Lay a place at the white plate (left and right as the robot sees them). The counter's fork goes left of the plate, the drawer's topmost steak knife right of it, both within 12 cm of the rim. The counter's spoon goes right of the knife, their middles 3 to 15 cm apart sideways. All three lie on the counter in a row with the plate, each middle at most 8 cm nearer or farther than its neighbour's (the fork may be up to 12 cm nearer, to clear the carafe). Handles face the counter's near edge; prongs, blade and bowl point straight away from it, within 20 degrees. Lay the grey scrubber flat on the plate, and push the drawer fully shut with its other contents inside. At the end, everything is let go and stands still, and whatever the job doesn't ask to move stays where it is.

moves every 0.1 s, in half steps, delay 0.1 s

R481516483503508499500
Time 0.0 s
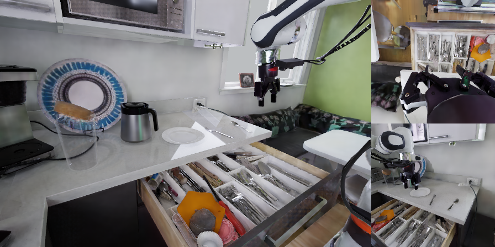C519 R590544437516598493419509442087e611452328

R466534465506518501500
R455542458508522501500
R446548445510524502500
R443548437510526502500
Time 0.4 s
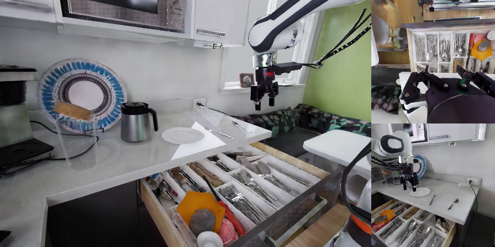C519 R586549434517598494415511448087e611452327

R441548431512530503500
R457532445509524504500
R455532444511524505500
R453536444511526505500
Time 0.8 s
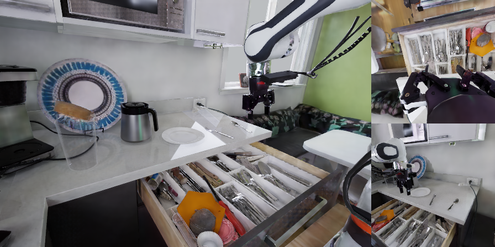C519 R578557426517599496409514460087e611452324

R445544438513530506500
R456534447509522504500
R457536445509524504500
R455536444509526504500
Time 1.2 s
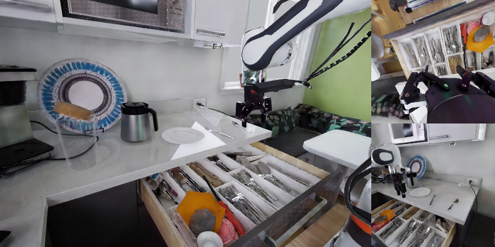C519 R572562420516599498406515470087e611452321

R447542438511530505500
R457532450509522504500
R456534447509524504500
R454536446509526504500
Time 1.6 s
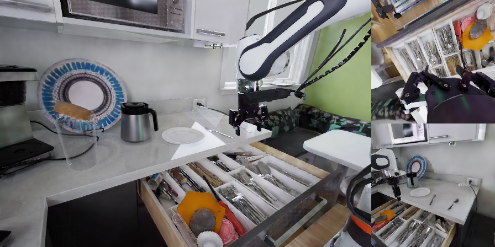C519 R565569413516599500403515482087e610452320

R449542439511530505500
R459532450509524504500
R458536448507524503500
R456538447509526504500
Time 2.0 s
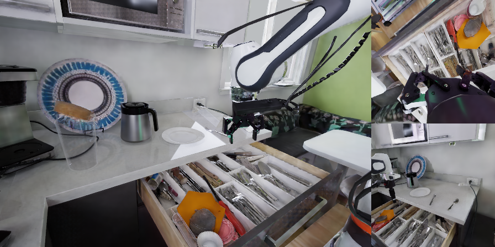C519 R558575406515599503401515494087e609452319

R447546443509530504500
R458538452507522503500
R454542451505524502500
R452544452507526503500
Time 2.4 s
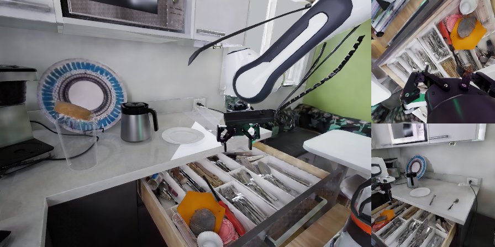C519 R551581399515599506401515506087e607452319

R443552446508530501500
R456542456505524502500
R455544453506524501500
R454546455508526501500
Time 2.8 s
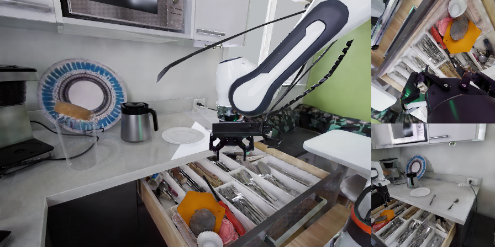C519 R544587392515599507403513519087e604452321

R448552450511528501500
R460542462509520500500
R459544459507520499500
R456546460509524500500
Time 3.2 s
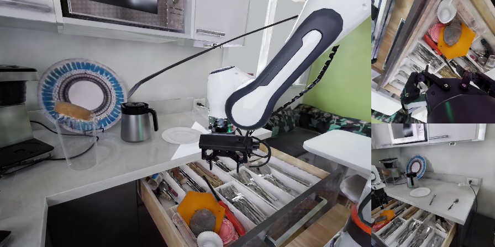C519 R538594385515598509406512531087e600453324

R448552454511528501500
R455540464507520499500
R452548465506522501500
R448556470508524501500
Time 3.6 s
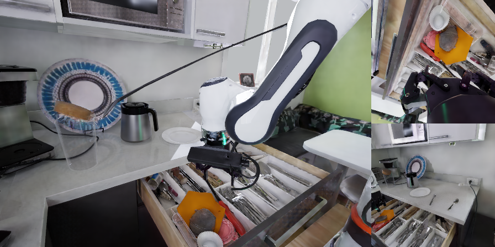C519 R532601377517598511410510543087e594454330

R445564471508526501500
R453556474506522501500
R459556479504520500500
R464550488504518500500
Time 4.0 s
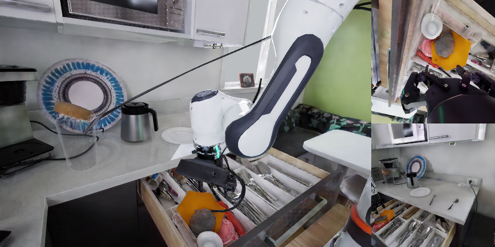C519 R528608373518597513415508552087e589456337

R468546494504516500500
R472542498504514502500
R476536500504512502500
R479530503504510502500
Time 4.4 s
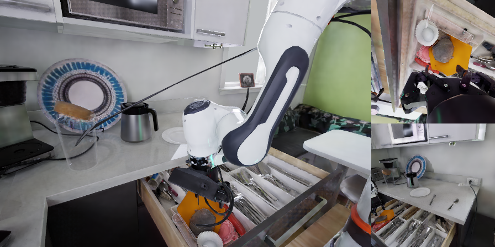C519 R525614370519597513420508559087e584459343

R481526502504508502500
R481522502504506502500
R483522503504506502500
R483522503504506500500
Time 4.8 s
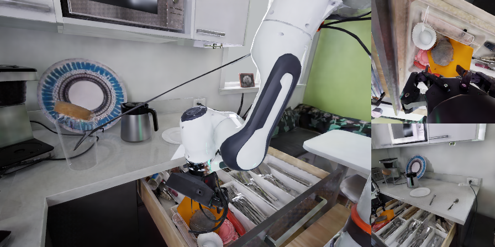C519 R523618370519597513422507562087e581461347

R484516506504504502500
R486510507
R488506508
R490502508
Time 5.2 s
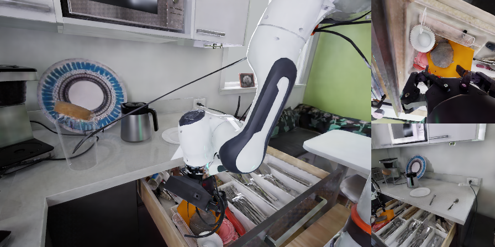C519 R523620369520597513424507564087e579463348

R490502508
R490502508
R491502505
R494502504
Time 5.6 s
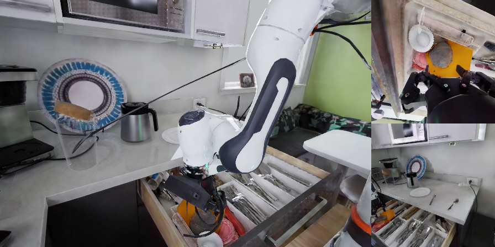C519 R522620370519597514424506564087e579463348

hold
hold
hold
hold
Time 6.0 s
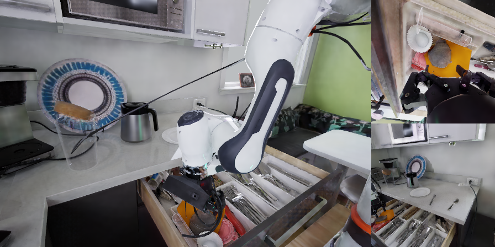C519 R521620370519597515424505564087e578464349

hold
R502520505
R504540511
R507548510
R507550508
R503542503
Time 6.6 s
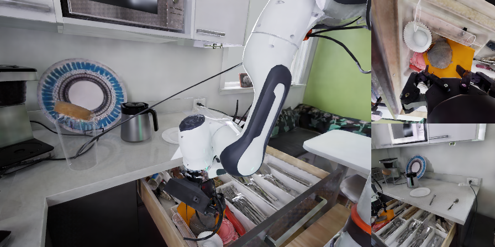C519 R522624372519597515423505564087e576465351

R501530503
R497528501
R497528501
R498522499
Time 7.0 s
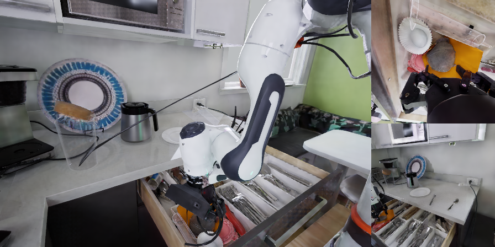C519 R523629372519597515423505564087e573468355

R499516497
R502516495
R503516493
R509520489
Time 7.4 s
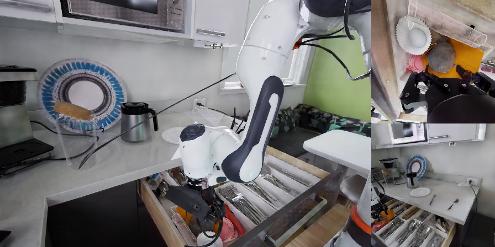C519 R523630373519597516423504564087e572469355

R516524483
R523528478
R530532472e482510496
R531532470e480510495
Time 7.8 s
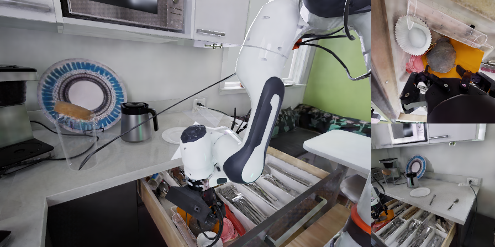C519 R523631373518597517423503564087e572469354

R537532466495500496500
R541534464494500495500
R544536461492500494500
R545536459492500494500
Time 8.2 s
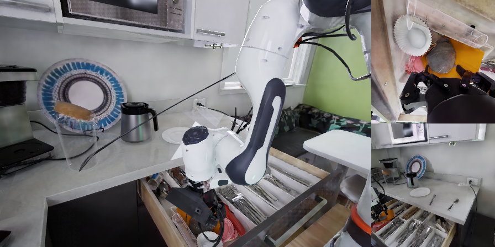C519 R523631373517597519423501564087e571469352

R548538458490500493500
R550540457490500493500
R549538461490500493500e480512500
R544536465492500494500e480512500
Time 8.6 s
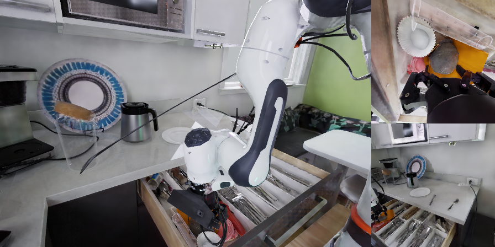C519 R524632371516597519423501564087e570469352

R539532472493500492500
R539530472493502492500
R539530472491502491500
R539530472491502491500
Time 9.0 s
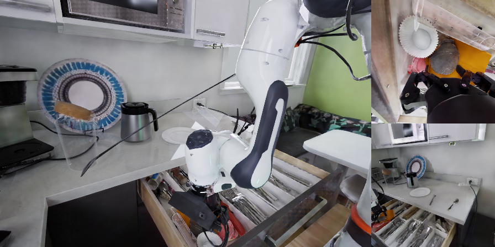C519 R525632370516597519423500563087e569469351

R539530472491502491500
R539530472491502491500
R544530467491502491500
R547532464491502491500
R548534462491502491500
R551534460491502491500
R555536457490502493500
R555536457490502493500e480510495
R554536459491502491500e480512495
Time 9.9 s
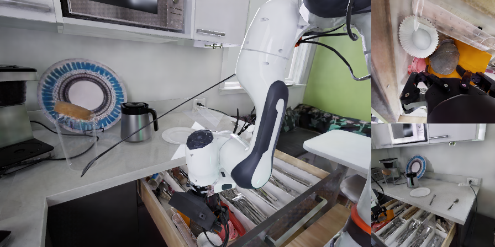C519 R525633370516597519422500563087e569469350

R554536459491502491500
R552534458492504490500
R551534460489504491500
R551534460489504491500
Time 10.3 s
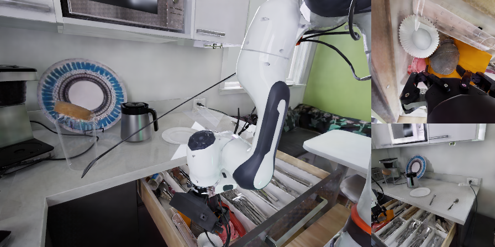C519 R525633370515597520422499563087e568469349

R551534460489504491500
R551534460489504491500
R555536457489504491500
R558538454489504491500
R562540451489504491500
R564540450489504491500
R564540452489504491500e477514496
R560540455489504491500e478514499
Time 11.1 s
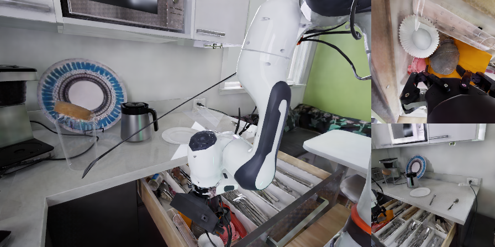C519 R526633369515597520422499563087e568468348

R559540457490504489500
R558540458490504489500
R558540460490504489500
R557540462490504489500
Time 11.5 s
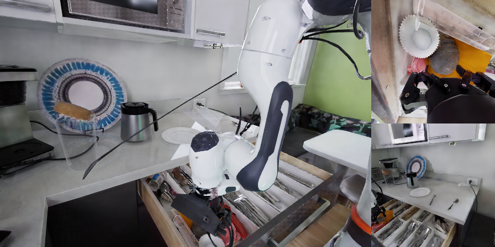C519 R526633368514597520422498562087e568468347

R557540462490504489500
R557540462490504489500
R558542458490504489500
R562544456488504488500
R562546456493504492500
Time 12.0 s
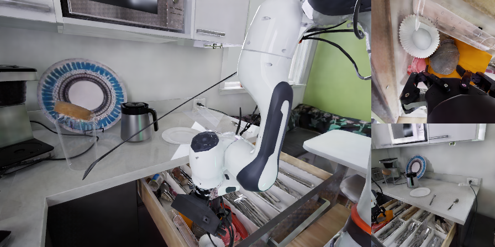C519 R526633368514597520422498562087e568468346

R562546456495502496500
R561548457498500499500e456522471
R560550459497500501500e446526460
R553544465
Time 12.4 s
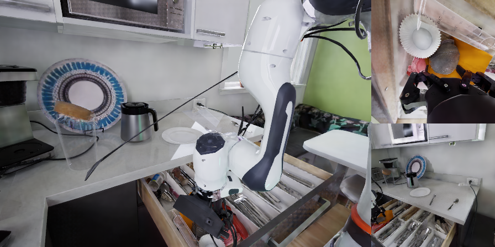C519 R526633368510597523421494561087e567468344

R544538472494504493500
R537536477493504490500
R530532483492504490500e473518492
R530532483492504490474e473518492
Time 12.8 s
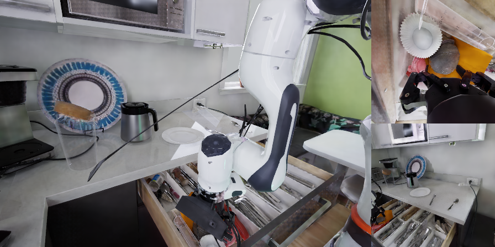C519 R527633368508597524421491561087e565468340

R530532483493504490474
R530530483493502492475e478516499
R526534486493504492483
R526534486493502492483
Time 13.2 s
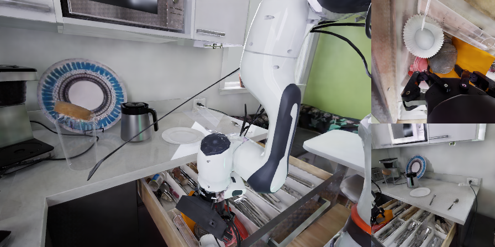C519 R527632367509597523421493561079e565467339

R526532486494502493483
R526532486494502493490
R526532486494502493490
R526532486494502493490
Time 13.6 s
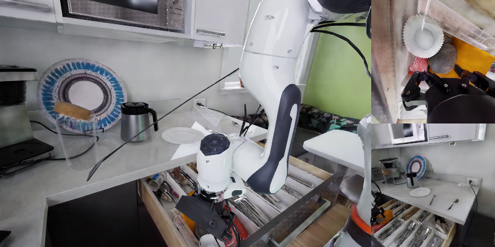C519 R527632367509597524421493561079e565468338

R526532486494502493490
R526532486493504492490
R526532486493504492490
R526532486493504492490
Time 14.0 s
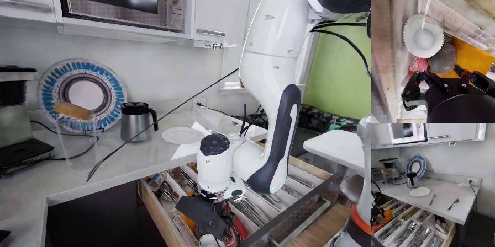C519 R527632367509597524421493561079e565468338

R526532486494502493490
R526532486494502493490
R526532486494502493490
R526532486494502493490
R526532486494502493490
R515504496494502493490
R506474505494502493490
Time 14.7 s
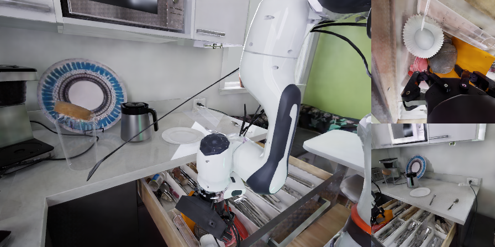C519 R527632367510597523421493561079e565467338

R507446514494502493490
R507420523495502496490
R512382527
R518356524
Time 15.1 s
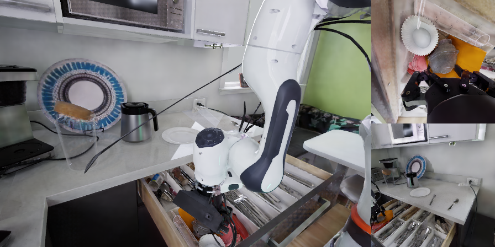C519 R526628370511597522422495562079e569465338

R526380510
R532414497
R536452488495498496490
R535480485494500493490
